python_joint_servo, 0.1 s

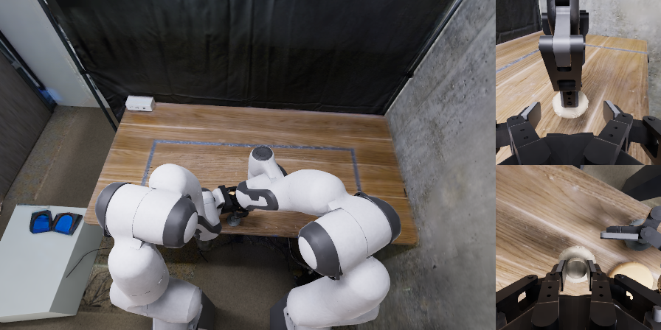R joints 6 5 20 -141 -3 146 138, 430 -37 112, 0 0 -100, -42 91 0, 25. L joints -10 10 -5 -155 -123 124 121, 411 -4 105, 39 -83 -40, -91 -42 0, 73. Camera -87 7 1215, 52 0 -86, 4 -100 2
right.servo_j([0.113, 0.095, 0.342, -2.466, -0.052, 2.554, 2.416])
right.gripper.move(0.025)
left.servo_j([-0.170, 0.167, -0.091, -2.698, -2.150, 2.163, 2.115])
left.gripper.move(0.073)

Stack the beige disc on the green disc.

right.servo_j([0.113, 0.093, 0.342, -2.467, -0.051, 2.553, 2.414])
right.gripper.move(0.000)
left.servo_j([-0.192, 0.227, -0.105, -2.640, -2.181, 2.184, 2.124])
